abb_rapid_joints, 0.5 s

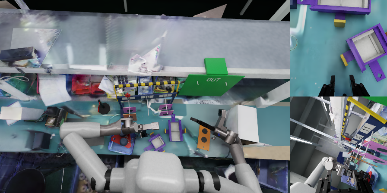R joints -41 64 23 -100 102 42 63, 328 -263 286, 37 91 19, 39 3 -92, 45. L joints -84 46 107 -126 -72 51 0, 279 28 88, 5 -41 -91, -99 -13 0, 30. Camera 77 54 1222, 39 -1 -92, 2 -100 2
T_ROB_R: MoveAbsJ [-41.3,64.3,22.6,-100.3,102.2,42.2,63.3], vmax, fine, tool0;
T_ROB_R: g_MoveTo 45.5;
T_ROB_L: MoveAbsJ [-83.8,45.7,107.1,-125.8,-72.2,51.3,-0.5], vmax, fine, tool0;
T_ROB_L: g_MoveTo 30.5;

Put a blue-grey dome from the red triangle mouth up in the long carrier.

T_ROB_R: g_MoveTo 46.5;
T_ROB_L: MoveAbsJ [-104.1,52.8,123.4,-125.6,-42.8,40.7,-39.3], vmax, fine, tool0;
T_ROB_L: g_MoveTo 69.9;
